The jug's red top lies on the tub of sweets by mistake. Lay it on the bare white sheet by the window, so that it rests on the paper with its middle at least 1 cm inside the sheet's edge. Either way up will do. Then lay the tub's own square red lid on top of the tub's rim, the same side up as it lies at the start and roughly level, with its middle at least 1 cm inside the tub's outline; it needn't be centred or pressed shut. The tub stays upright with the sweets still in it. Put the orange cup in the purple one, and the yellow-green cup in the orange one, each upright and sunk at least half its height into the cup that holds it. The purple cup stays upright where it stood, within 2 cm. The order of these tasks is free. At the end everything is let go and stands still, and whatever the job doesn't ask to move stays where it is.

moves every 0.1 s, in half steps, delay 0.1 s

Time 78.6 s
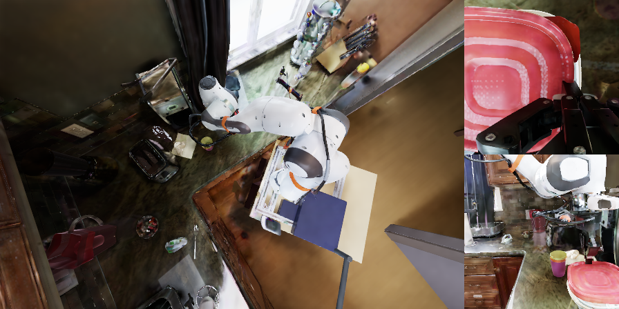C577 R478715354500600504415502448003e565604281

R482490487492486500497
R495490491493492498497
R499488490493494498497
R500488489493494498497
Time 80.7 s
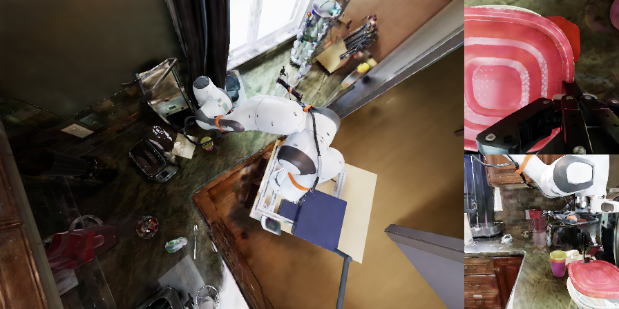C577 R475717351502600499420501440003e561606283

R497524500504500504497
R499524499504500504497
R499524499504500504497
R499522499504500504497
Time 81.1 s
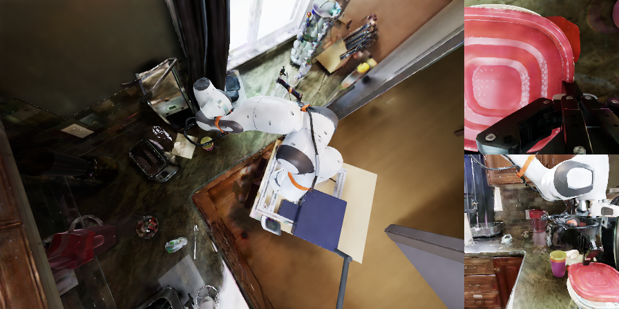C577 R475720351502600499420501440003e560606284

R500516500504500504497
R499512501504500504497
R499508501504500504497
R499506501504500504497
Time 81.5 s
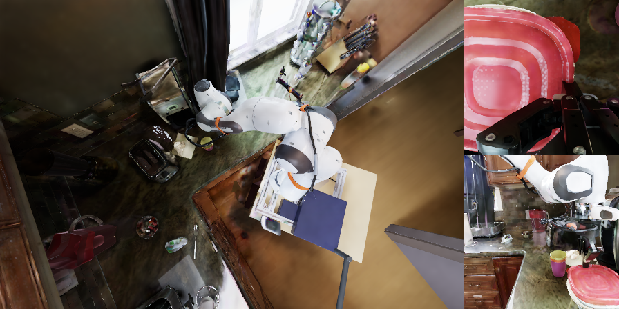C577 R475722351502600499420501440003e560607284

R499504501504500504497
R499504501504500504497
R500504500
hold
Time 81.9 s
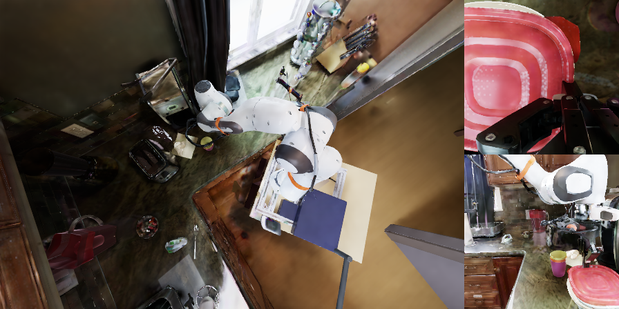C577 R475723352501600500420501440003e560607284

R503498497
R503496497
R504496496
R503496497
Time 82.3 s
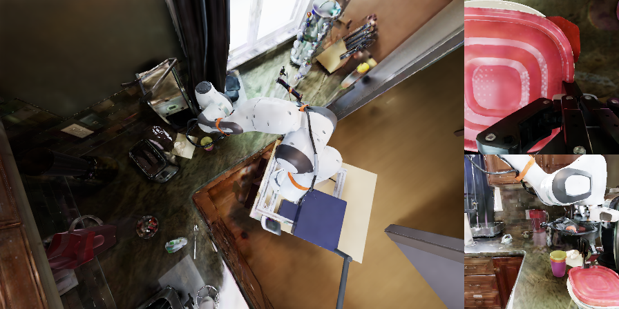C577 R475723352500600500420500440003e560607284

R503496497
R501496499
hold
hold
